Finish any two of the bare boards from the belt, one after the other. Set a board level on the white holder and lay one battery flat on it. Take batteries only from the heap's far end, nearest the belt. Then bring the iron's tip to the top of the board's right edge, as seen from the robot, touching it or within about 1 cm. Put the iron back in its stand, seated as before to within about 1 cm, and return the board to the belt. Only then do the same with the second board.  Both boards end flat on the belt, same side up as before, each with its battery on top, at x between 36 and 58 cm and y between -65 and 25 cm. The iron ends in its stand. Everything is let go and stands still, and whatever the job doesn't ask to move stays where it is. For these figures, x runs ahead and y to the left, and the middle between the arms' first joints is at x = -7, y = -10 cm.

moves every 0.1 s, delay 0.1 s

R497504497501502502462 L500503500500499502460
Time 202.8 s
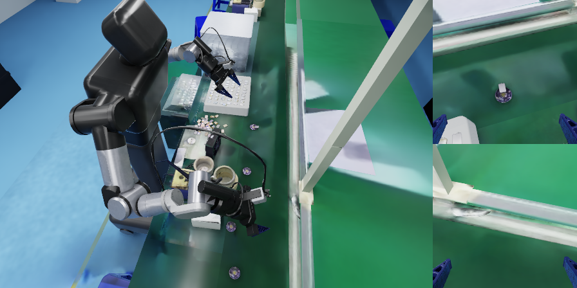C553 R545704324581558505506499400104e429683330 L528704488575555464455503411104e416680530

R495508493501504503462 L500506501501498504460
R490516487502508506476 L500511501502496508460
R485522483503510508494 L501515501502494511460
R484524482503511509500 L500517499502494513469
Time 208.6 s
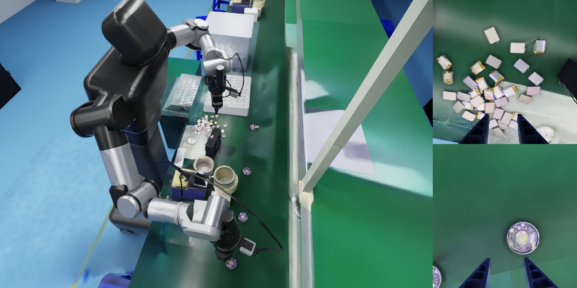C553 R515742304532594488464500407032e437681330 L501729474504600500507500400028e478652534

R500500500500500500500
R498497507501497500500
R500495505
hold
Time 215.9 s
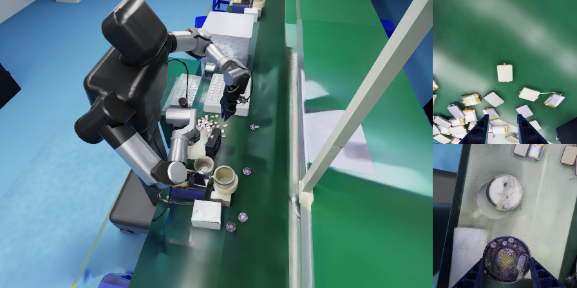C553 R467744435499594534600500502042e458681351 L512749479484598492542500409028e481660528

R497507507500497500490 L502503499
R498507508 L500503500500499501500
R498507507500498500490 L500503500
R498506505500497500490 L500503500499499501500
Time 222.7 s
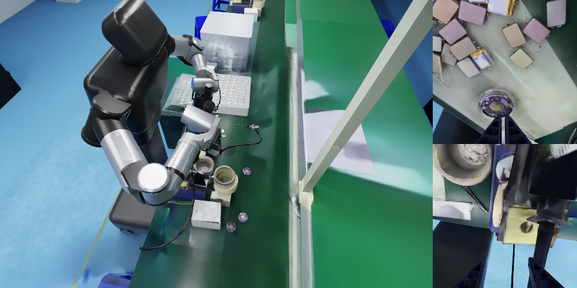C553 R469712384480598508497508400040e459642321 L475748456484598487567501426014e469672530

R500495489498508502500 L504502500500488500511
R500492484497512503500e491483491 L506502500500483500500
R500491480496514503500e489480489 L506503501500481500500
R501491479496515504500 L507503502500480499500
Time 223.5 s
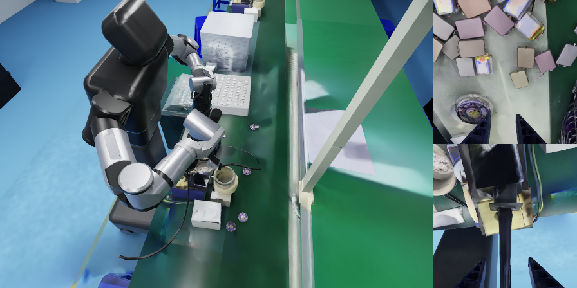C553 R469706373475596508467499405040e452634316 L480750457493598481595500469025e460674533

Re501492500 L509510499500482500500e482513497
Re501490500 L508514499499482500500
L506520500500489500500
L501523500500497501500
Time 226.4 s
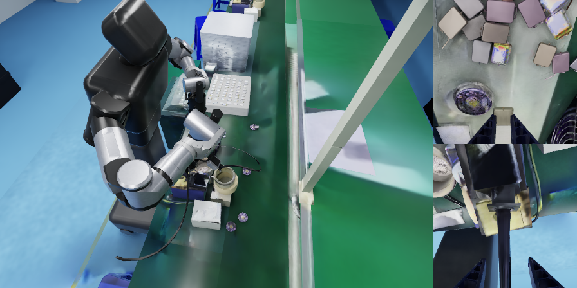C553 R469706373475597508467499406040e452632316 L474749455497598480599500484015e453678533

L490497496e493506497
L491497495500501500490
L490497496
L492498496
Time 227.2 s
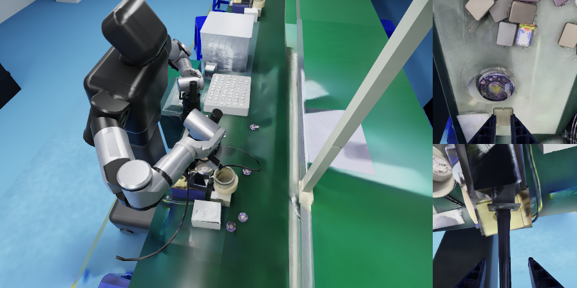C553 R469706373475597508467499406040e452632316 L468747453496598480598500482015e451680532

L494499497
L497500498
L498500499
L499500499
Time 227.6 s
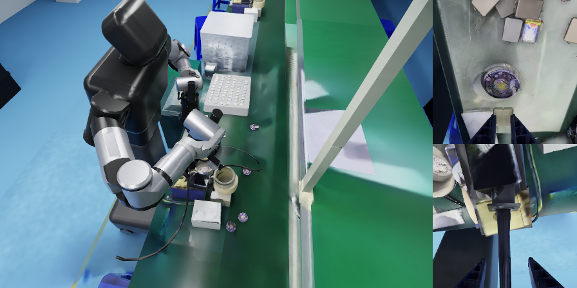C553 R469706373475597508467499406040e452632316 L466747452496598480598500481015e450680532

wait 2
R498506501 L500505499
R497513502 L500511498
R493522504 L499519498
R492527505 L498523498
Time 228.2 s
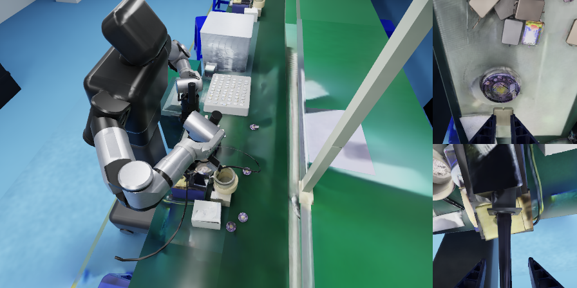C553 R469711374476597508467499406040e452634316 L467751452496598480598500481015e449681531

R491525504500499501494 L498519499
R492522504500499501494 L498513499
R493519503 L499510499
R493517503 L499509499
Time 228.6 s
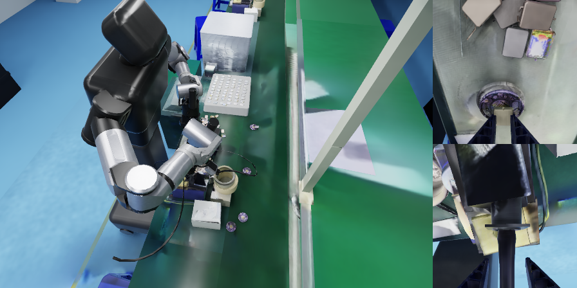C553 R466720375475597508468499405035e453639317 L466757452496598480598500481015e448682530

R495509502500500501484 L499506499500501500509
R497503501500500501484 L499502499
R499501500500500500479 L500500499500500500515
R499501500500500500487 L500500499500500500514
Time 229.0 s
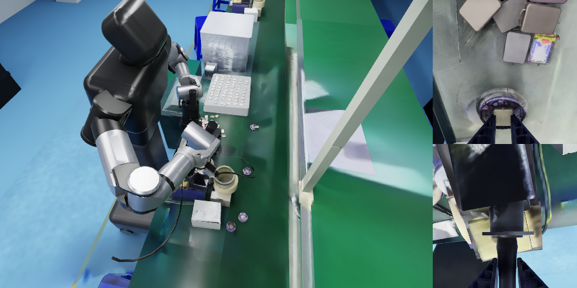C553 R465722375475596508468499405016e453640317 L466759452496598480598500480021e448683530

R495495502500500500491 L500494500500500500509
R492489503500500500491 L500488500
R483479506500500500491 L506480506500501500533
R476472508 L510475512500503500532e505488511
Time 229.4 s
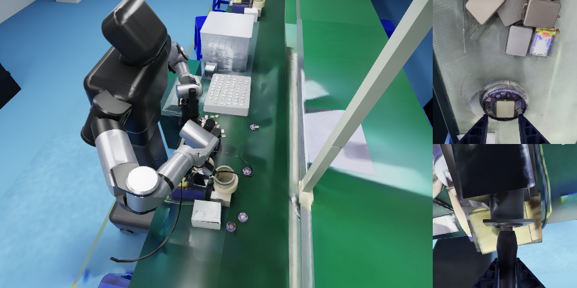C553 R461718376474596508467499406016e452638316 L466754452495598480598501480043e449681531

R474471509 L515479517500504499519e504484513
R476473509 L514484518500504499500
R484482505 L511490513
R493486507501496499490 L511489513500503499500
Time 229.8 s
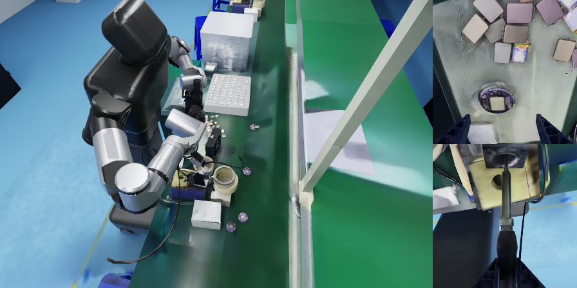C553 R452708380474596508467499406016e451633315 L471747459494598481597501475061e451674536

R496485511501493500490 L513486517499504500500
R509489516502487500490 L518484521500504499500
R521494517503483500490 L517485521500504499500
R523502521503483500490 L516485521500505499500
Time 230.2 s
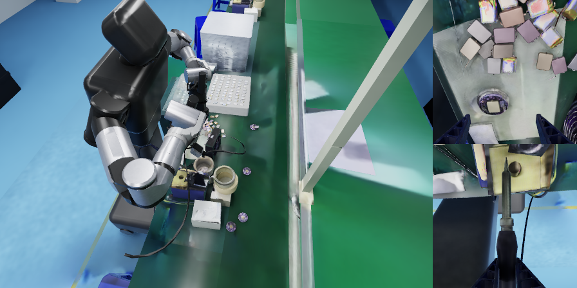C553 R455704386473596507484502401016e458634321 L475741466493598480595501467061e453666541

R519509523503484500490 L516485522501504499500
R513514524503483501490 L517485521500504499500
R509517524502483501490 L516485521500504499500
R504518525502484501490 L516485522501504500500e499481507
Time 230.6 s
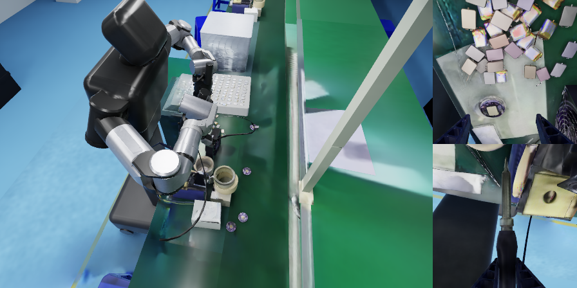C553 R461709395471596504509507401016e469640332 L481735474492598481592500461061e455656545

R501519525503484501490 L516485521500504500500e499483506
R499520524503484501490e516507529 L514488518500503499500
R497520524502484501490e515505530 L510491514
R497520523502484500490 L505495507
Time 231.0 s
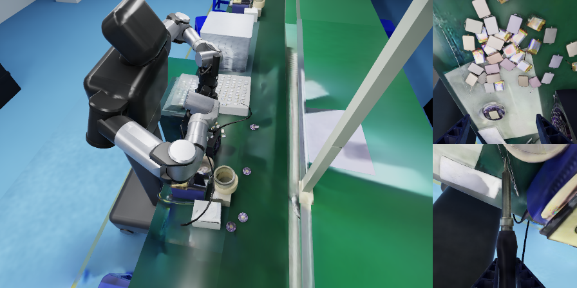C553 R461717406469595501533511406016e476645344 L486730481491598481590500456061e454649547

R495521524502485500490 L503499502
R494521524502486501490
R493521525503486501490
R492521524503486501490
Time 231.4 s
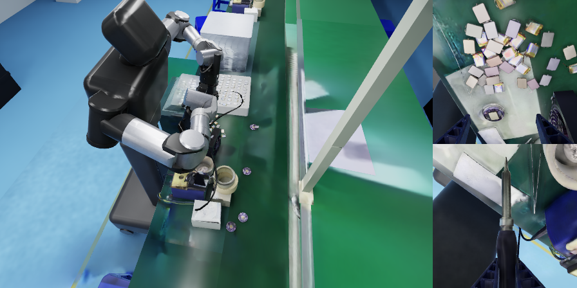C553 R459726416469595498552515416016e479650357 L486730482491598481590500456061e454648548

R491521524502485501490
R492521523502486501490
R493518520502488500490
R495513513501492500490
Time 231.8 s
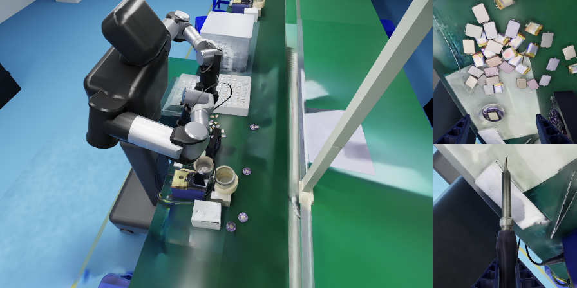C553 R456734425469595494568518429016e480655369 L487730482491598481590500456061e454648548

R496511510501495501490
R498512508501496500490
R498511507501497500490
R498506504
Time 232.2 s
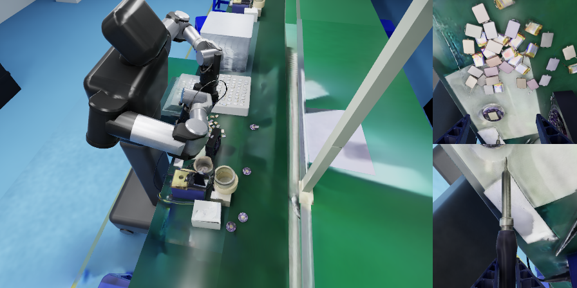C553 R455738428469595494573519434016e479658374 L487730482491598481590500456061e454648548

R499506503
R500507503e501499505
R500506502e501498505
R501505501
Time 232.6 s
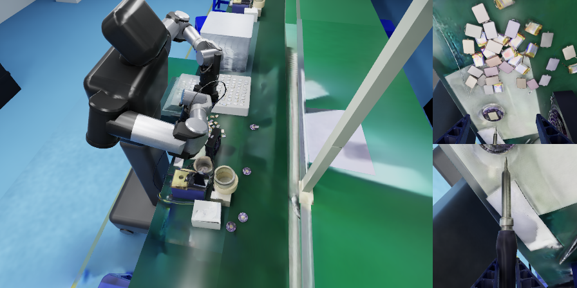C553 R455741429469595494572519434016e479658375 L487730482491598481590500456061e454648548

R500505502
R500505502
R499505502
R499503501
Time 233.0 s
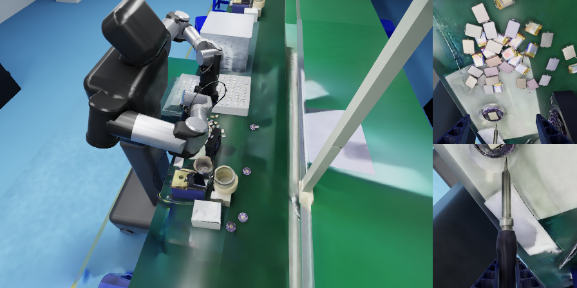C553 R455743430469595494573519434016e479659376 L487730482491598481590500456061e454648548

hold
hold
hold
hold
R500492498
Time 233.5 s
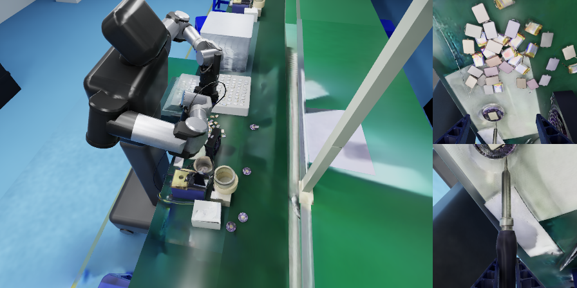C553 R455743430469595494573519434016e479658375 L487730482491598481590500456061e454648548

R499484495
R502476488499505500490
R505472482498509500490
R505479485498507499490
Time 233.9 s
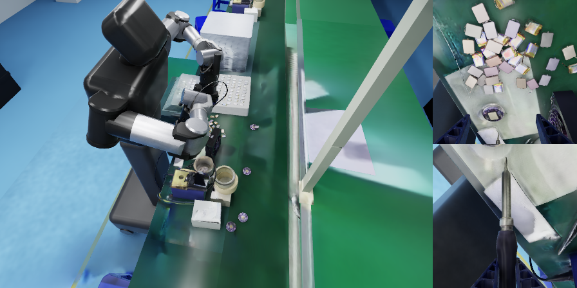C553 R456735425468595494567518429016e480655370 L487730482491598481590500456061e454648548

R505481484498509499490 L498502497
R506477478498514500490 L495504494
R508481481498512500490 L494503494
R506481481498511500490 L492505490
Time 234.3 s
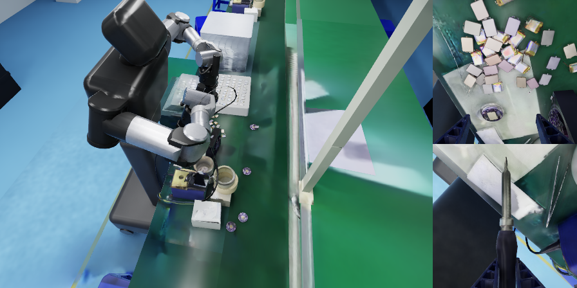C553 R458727418468595497555516418016e480650360 L486731480491598481590499457061e455651547

R506477477497514500490 L489509485501499501500
R506481481498511499490 L489507487
R504481482498511499490 L489507487
R503478476497515500490 L488509484500499500500
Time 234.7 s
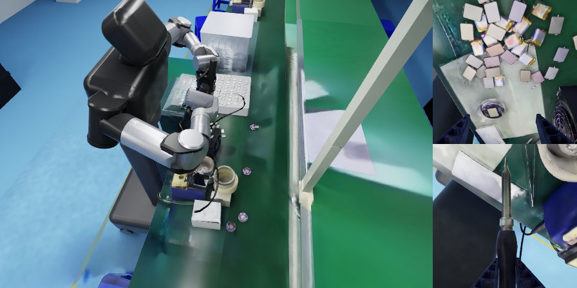C553 R460719410467595499539513409016e478645350 L482734475491598482591500458061e455656545

R504484482498511499490 L489507487
R502484482498511499490 L489507487
R501479477497516500490 L488510484500499500500
R502485483498511499490 L490506488
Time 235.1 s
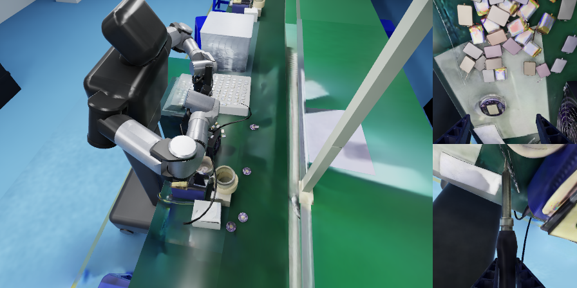C553 R461712401468595502519509402016e474639339 L478738468492598481592500460061e455662542

R499486483498510499490 L489507488
R496481476497515500490 L488510484501499500500
R494481472497518499490 L483511479
R490486474497517499490 L485511481500499500500
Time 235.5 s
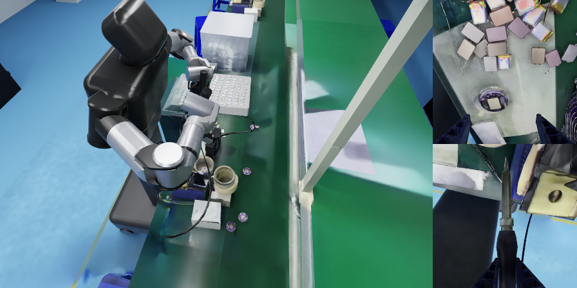C553 R460706393469595505502505400016e468634330 L474741463492598481592500461061e455668539

R492492484498510500490 L490507488
R491498488498509500490 L491505491
R488500488498510500490 L492506490
R488501487499509500490 L491506490e495514490
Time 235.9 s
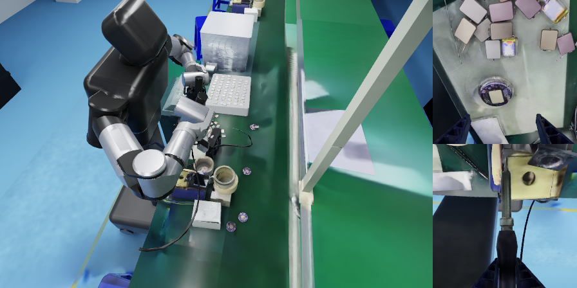C553 R456704385471595507482502402016e459630321 L470744457493598481593499462061e454675535

R491500490499507500490 L493505493500499501500
R493502493499506500490 L493505495
R494503496499505500490 L494504495
R495503496499504500490 L495504496
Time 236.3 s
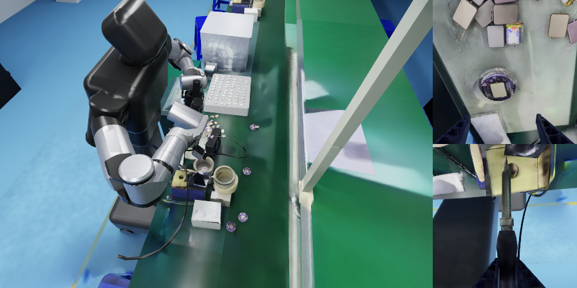C553 R453704382471595508473500404016e454629317 L468746453492598480593500463061e453679532

R496503497499503500490 L496503497
R496503497499503500490 L497503497
R496502497 L497502497
R496502497500503500490 L497502498
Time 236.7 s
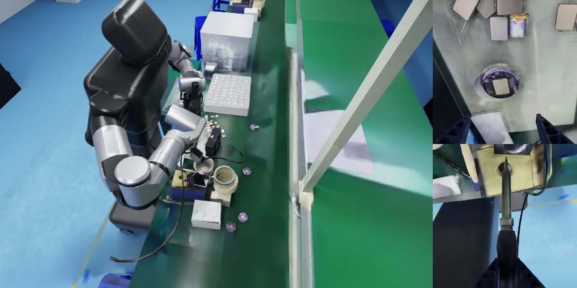C553 R452705381472596508470499405016e452628316 L467747452492598480593500463061e453681530

R496502498 L497502498
R497501498 L498502499
hold
hold
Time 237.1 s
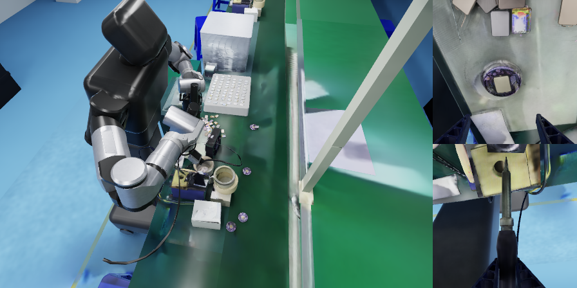C553 R451706380472596509468500405016e450628315 L466748451492598480593500463061e452682529

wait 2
R504506498 L500503501
R509511497 L500506501
R516517495 L499512500
R520521494 L498518500
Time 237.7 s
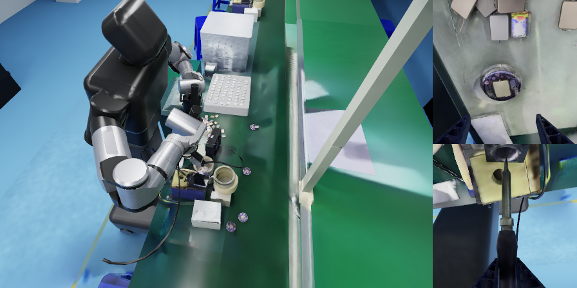C553 R454710379472596509468500405016e451631315 L467750451493598481593500463061e452682529

R521523493 L498518501500499500492
R520523493 L499516501501499500492
R516518494 L498513500
R512513496 L499510500
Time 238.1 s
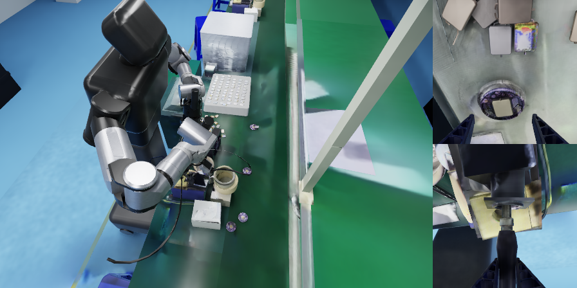C553 R462719376472596509468500405016e453635316 L466757451493598482593500464054e450683528

R509511497 L499508500
R508510498 L499508500
R504505499499501500507 L499505500499500501492
R502502500 L499502500499500501492
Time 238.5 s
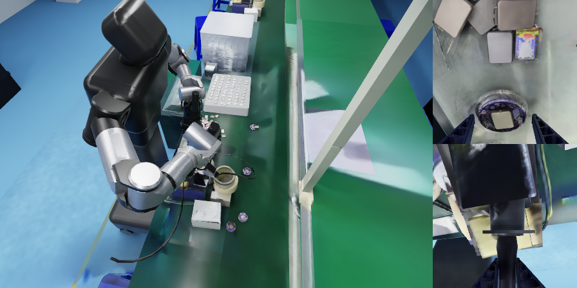C553 R465722375472596509467499406016e454637317 L466760451492598481593500463051e449684528

R501501500500500500524 L500500501500499500490
R501500500500500500524 L500500501500499500493
R502494499500500500515 L500500501500500500489
R504488499 L500501501500500500490
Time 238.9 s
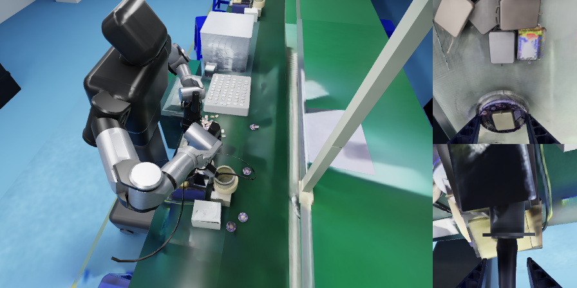C553 R465722375472596509467499406039e454636317 L466760451492598481593500464043e449684528

R510477499500499499526 L502493501500500500491
R514469499500498498526 L503486502
R513477499500499498515 L503488501
R516489507500495494500 L509490504500494499490
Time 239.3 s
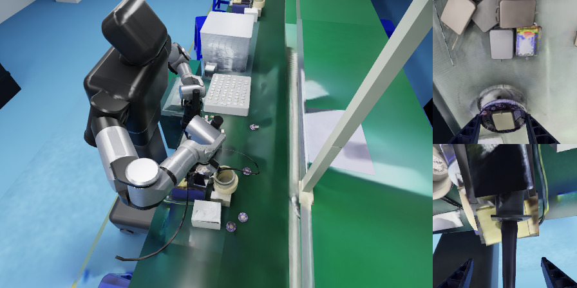C553 R469712375473596509469500405065e456633318 L466756452492598481593500464043e450682529

R521494514500491491500e512503509 L516489508500489500490
R524495519500489489500e515505512 L523489513500485500490
R523497518500490489500 L527491515501483500490e493497505
R523498518500490490500 L529492514500484500490e494499502
